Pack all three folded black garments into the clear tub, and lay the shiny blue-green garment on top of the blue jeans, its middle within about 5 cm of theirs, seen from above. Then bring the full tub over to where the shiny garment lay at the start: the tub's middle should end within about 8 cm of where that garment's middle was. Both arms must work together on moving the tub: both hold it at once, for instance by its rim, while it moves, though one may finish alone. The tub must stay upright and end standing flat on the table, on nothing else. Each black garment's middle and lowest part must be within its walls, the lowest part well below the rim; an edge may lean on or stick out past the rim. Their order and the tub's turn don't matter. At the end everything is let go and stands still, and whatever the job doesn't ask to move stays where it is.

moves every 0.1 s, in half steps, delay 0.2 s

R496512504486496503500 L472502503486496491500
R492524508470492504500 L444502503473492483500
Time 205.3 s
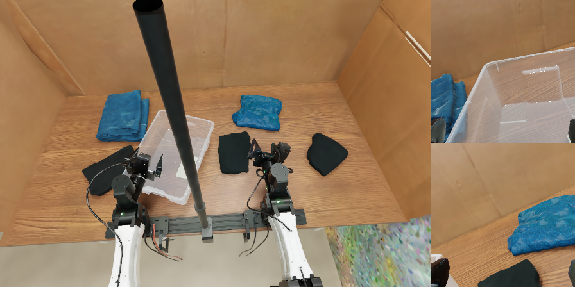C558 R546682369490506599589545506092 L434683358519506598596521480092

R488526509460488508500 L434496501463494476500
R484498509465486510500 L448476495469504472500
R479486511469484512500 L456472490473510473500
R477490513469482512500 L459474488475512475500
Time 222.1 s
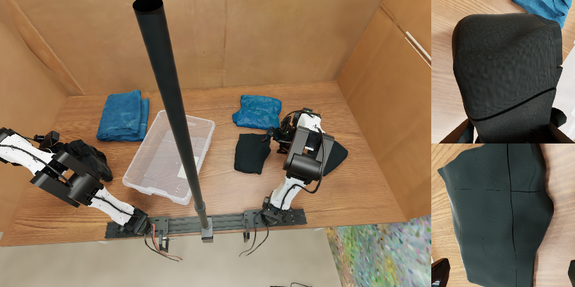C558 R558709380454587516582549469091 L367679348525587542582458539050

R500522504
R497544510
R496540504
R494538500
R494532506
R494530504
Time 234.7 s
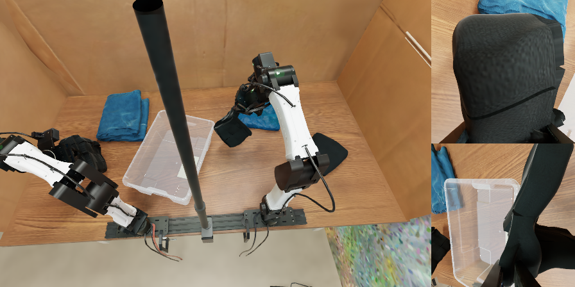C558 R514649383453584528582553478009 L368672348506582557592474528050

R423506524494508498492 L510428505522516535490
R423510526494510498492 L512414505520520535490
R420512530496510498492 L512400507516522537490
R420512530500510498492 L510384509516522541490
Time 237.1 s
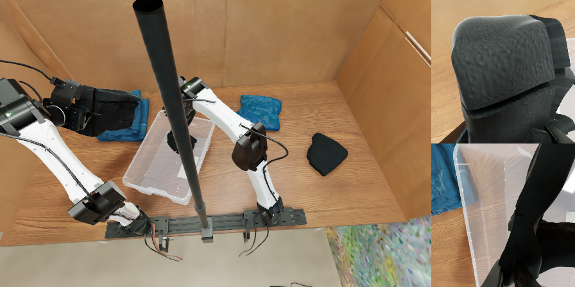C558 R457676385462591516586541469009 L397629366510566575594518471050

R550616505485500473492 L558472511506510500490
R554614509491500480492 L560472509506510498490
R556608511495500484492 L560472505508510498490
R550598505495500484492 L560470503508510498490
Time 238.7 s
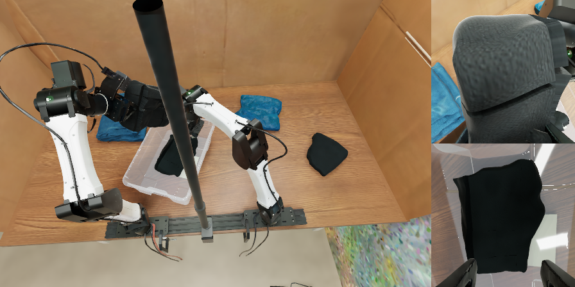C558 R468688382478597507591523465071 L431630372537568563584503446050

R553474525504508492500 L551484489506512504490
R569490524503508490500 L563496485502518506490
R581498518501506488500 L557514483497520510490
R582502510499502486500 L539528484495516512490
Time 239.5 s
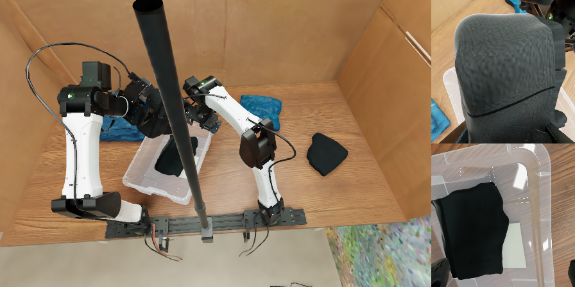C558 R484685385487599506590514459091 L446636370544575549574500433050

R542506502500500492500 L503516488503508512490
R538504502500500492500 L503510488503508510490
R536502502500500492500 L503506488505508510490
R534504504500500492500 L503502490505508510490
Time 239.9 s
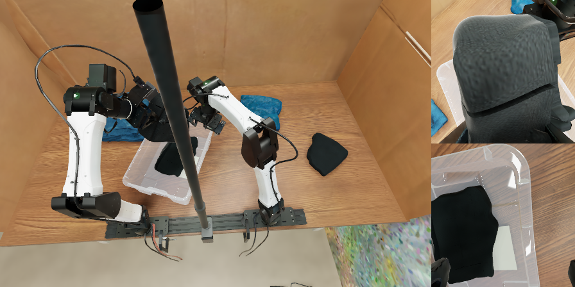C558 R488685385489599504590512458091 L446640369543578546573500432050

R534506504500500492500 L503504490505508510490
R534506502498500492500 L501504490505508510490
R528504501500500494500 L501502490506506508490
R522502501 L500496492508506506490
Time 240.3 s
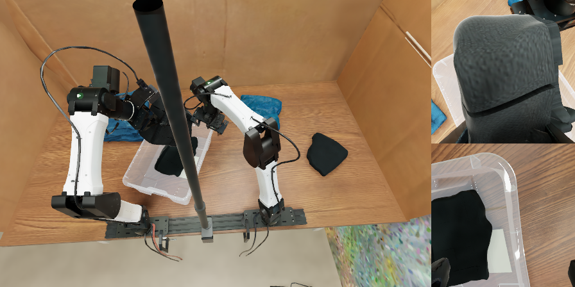C558 R491686385491600504590510458091 L446643369542580543571501430050

R518500501 L500490492508506504490
R516502501 L500488492510504505490
R516502501 L500486492510504505490
R516502501 L500488492508504504490
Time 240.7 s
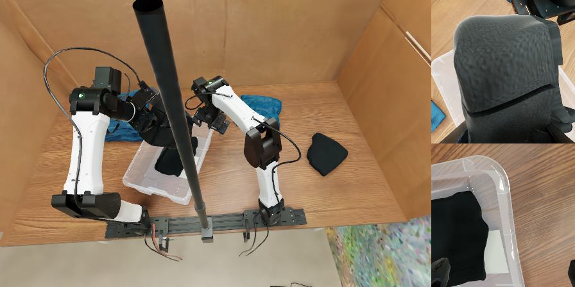C558 R492686385492600504590509458091 L446644368542580542570501429050

R512500503 L500488494508504502490
R508500502 L500490498506502502490
L500494500
hold
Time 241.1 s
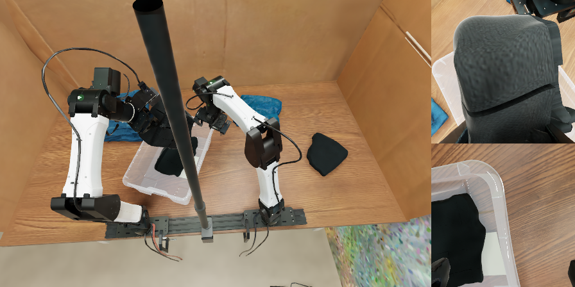C558 R494686385493600504590508458091 L446643367541580544569504428050

hold
hold
hold
hold
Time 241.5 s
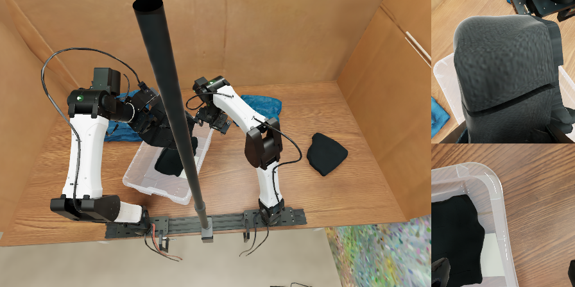C558 R494686386493600505591508458091 L446643367541580544569505428050

hold
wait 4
R528506499498502496500 L500526496494506506490
R556512501496502492500 L498556494487510513490
R578514504495504490500 L498584492481516519490
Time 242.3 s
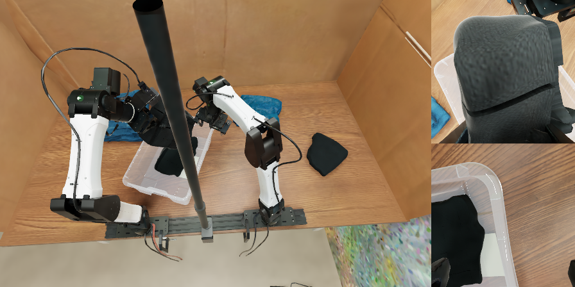C558 R495686385494600504590507458091 L446643367541580544569505428050

R582514506495502488500 L494598494477518523490
R580514504493500486500 L494600496475518523490
R580516502489498485500 L494604500475520523490
R580516504489498485500 L494610500471520523490
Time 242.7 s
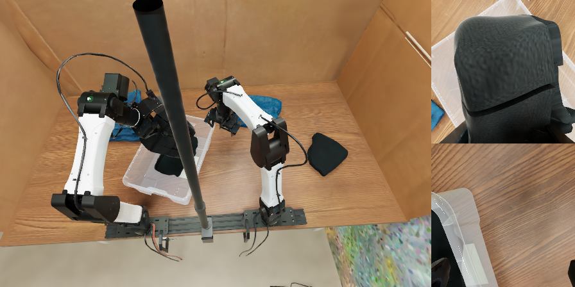C558 R507688386499600501589501454091 L447652366537586535563505422050

R582518504489498485500 L492610498471520523490
R582518504489498485500 L492608498471522523490
R582520502491498486500 L492606498471522521490
R582520504493498486500 L490608501469522520490
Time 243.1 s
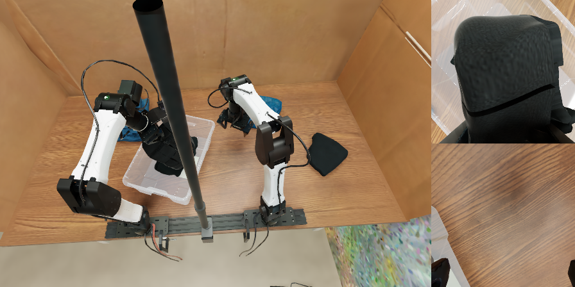C558 R522691386507600493587491452091 L447668366530593520553501415050

R582520502493498488500 L484618499465524524490
R582516506495498488500 L478626503459524528490
R582514506497498488500 L475614513463526526490
R582514506497496488500 L475602521469526524490
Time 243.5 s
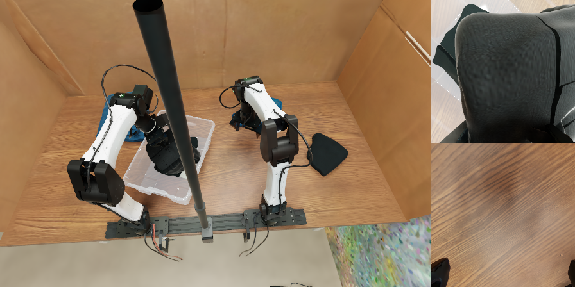C558 R535694386512599488586484451091 L447680368526596507545495411050

R582516506497496488500 L470596531471528525490
R582516510497498488500 L460600536472528529490
R584516510497498488500 L446614537472530535490
R584518510497498488500 L437620525474532539490
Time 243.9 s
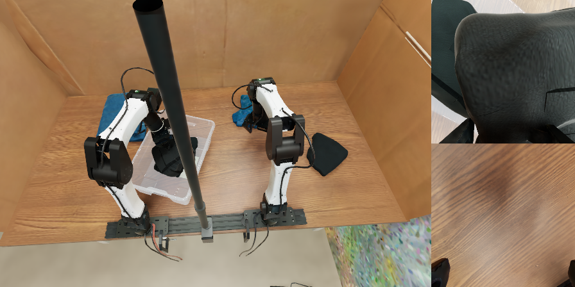C558 R550696385518597484583476450091 L451691373527596488534479408050

R584524508495498488500 L423628516476536545490
R556520507495496490500 L413618508481536551535
R556524507493496490500 L426582490482526541535
R562530509491496490500 L457530488489514519527
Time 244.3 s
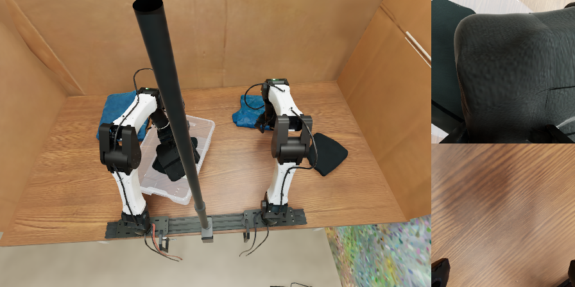C558 R564696386522596484581472448091 L448705378515596477526474407057

R580534510489500489500 L471518486491506512500
R586540508487500487500 L479516487492504508500
R575536514491498490500 L483486485498506504500
R565530515493496490500 L487456487504506498500
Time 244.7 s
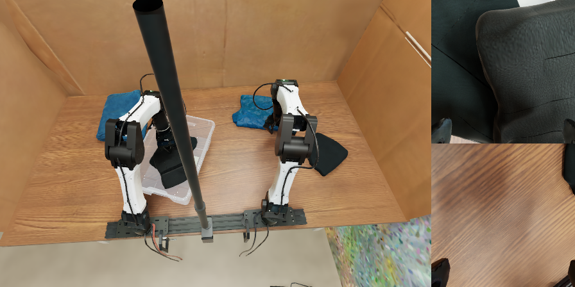C558 R575699386526594480579467448091 L445707378508597477522476406083

R559526517493496490500 L488428491512508495500
R541524516494496492500 L492428502516506495500
R545522520494498492500 L497416510526506491500
R553522521496498492500 L501412510529506489500
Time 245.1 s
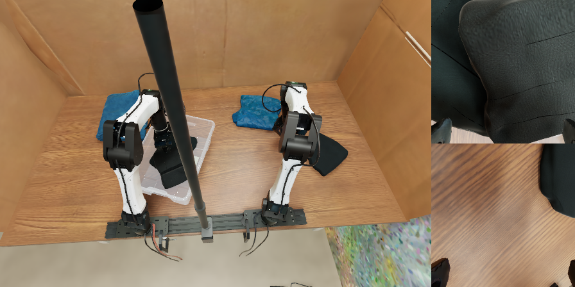C558 R584701385530593477578462449091 L443701376507597478518477404083

R559524521496500492500 L502410506531506488500
R567526519494500492500 L521410513531508486508
R571524524495500490500 L543416518529510483508
R561524523497498490500 L545436516521508483500
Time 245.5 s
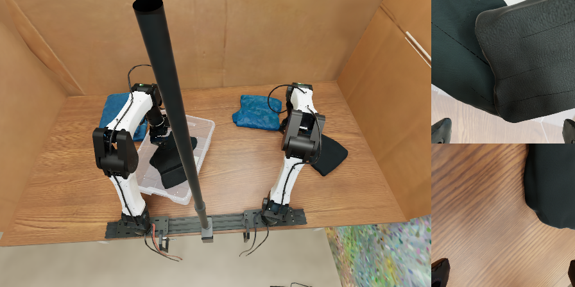C558 R592703385532591475576459449091 L443689378510599493514492401087

R567524521495498490500 L563456515517510485500
R575524522495500490500 L577466520513510485500
R587528522493500488500 L591474525515510485500
R591532519493500488500 L595484531517506485500
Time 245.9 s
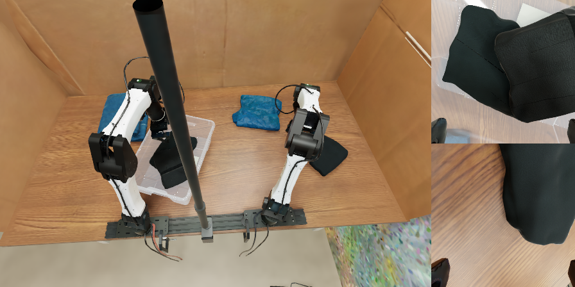C558 R600704386535590473574456449091 L449683381514599501508500400091

R563526517495498490500 L593500531515504485500
R535520516496498494500 L591506529513502485500
R515514519498496496500 L589510529513502485500
R511516521 L589516525511504487500
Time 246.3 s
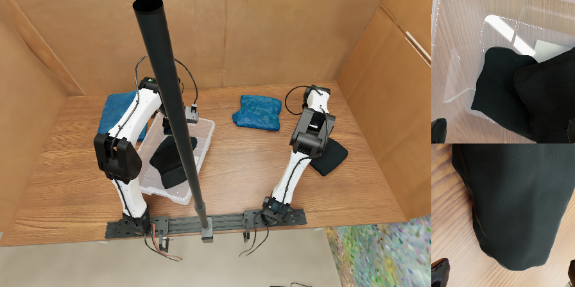C558 R612706386539587470571451449091 L465679387521597515500515401091

R509516520 L587524520509504486500
R509518520 L585532520507504488500
R505516514 L583540518505504490500
R502510508 L581546516504504492500
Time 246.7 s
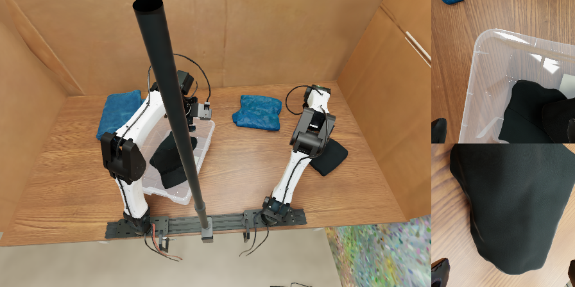C558 R613707387540587471571450450091 L479678394529592527497529404091

R500502506 L579552514504502492500
R500498504 L575554516504502494500
L571556516504502496500
L569558518504502496500
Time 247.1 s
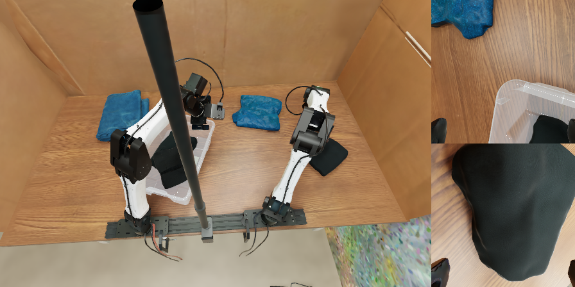C558 R614708388541586470571450450091 L493681398536587535494539408091

L569560518504502496500
L569562518504502496500
L569566518506502496500
L569566518506502496500
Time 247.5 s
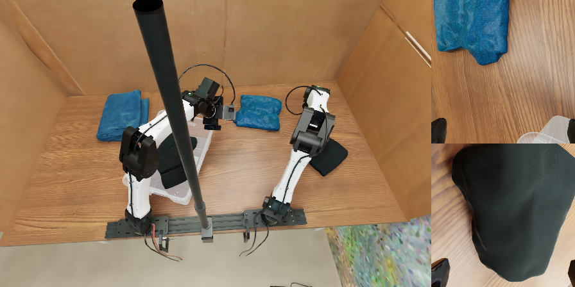C558 R614708388541586470571450450091 L506685403542581541492548413091

L567568515506502498500
L567570517506502498500
L571566520508502496500
L571558524510502495500
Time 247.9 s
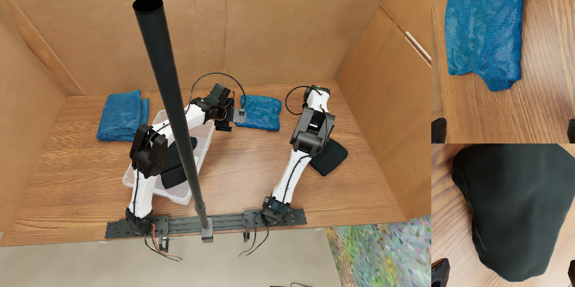C558 R614708388541586470571450450091 L517690407547576546491555417091

L575548526512504495500
L577540528514504493500
L553526519510502495500
L547526516510502497500
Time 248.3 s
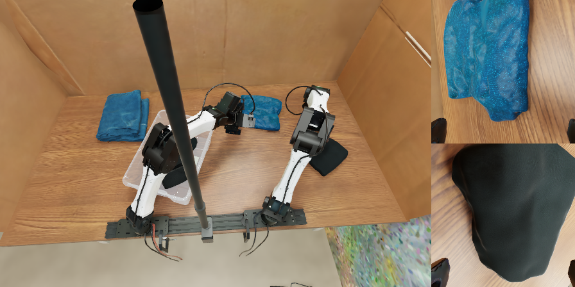C558 R614708388541586470571450450091 L529699411551570550490562422091

L547522520510502497500
L551524523512504497500
L535528512506504498500
L530526508506502498500
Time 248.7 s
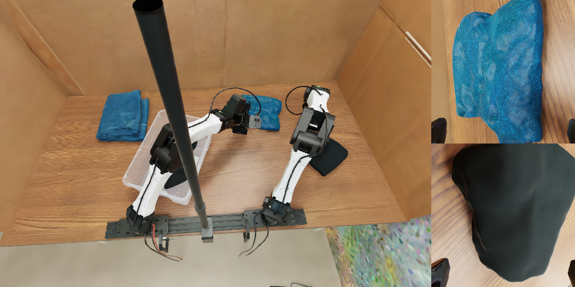C558 R614708388541586470571450450091 L537701415554564554491568427091

L530518510506502498500
L532518510506502498500
L530520508
L528522507504502498500
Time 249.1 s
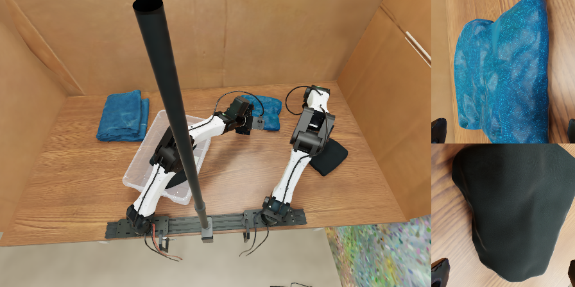C558 R614708388541586470571450450091 L541703416556562555491571430091

L526518507
L524518507504502498500
L524518507
L520516505
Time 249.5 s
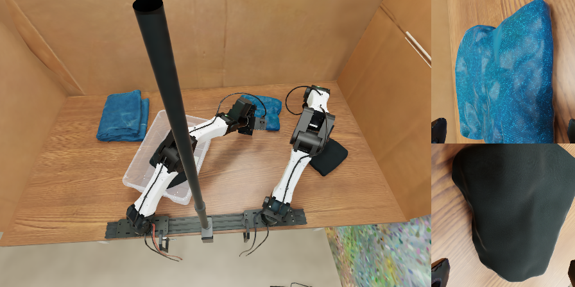C558 R614708388541586470571450450091 L543705417557560556490572431091

L516516503
L512514501
L510514501
L510514499
